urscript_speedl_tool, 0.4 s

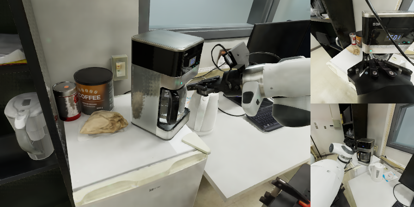R 133 284 551, -75 41 52, 57 1 82, 0. Camera 659, 4 54 84, 100 -7 0

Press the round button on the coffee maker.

speedl(in_tool([0.001, 0.000, 0.000, 0.00, 0.00, 0.00]), a=5)
rq_move(255)
